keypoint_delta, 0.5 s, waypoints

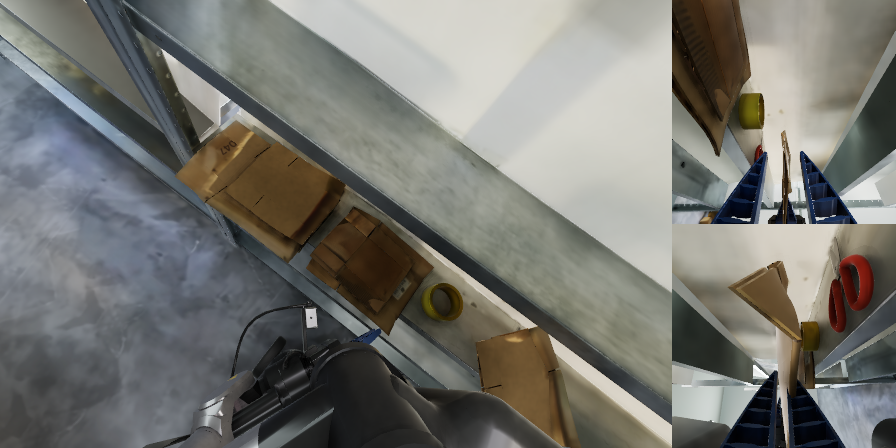R 524 635 -204, -21 -2 98, 0 100 2, 8. L 194 634 0, 87 0 49, 0 -100 0, 32. Camera 735, 17 92 35, 98 -18 0

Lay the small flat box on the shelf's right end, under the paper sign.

R550512396598511501598495500 L499500500501496500500505500
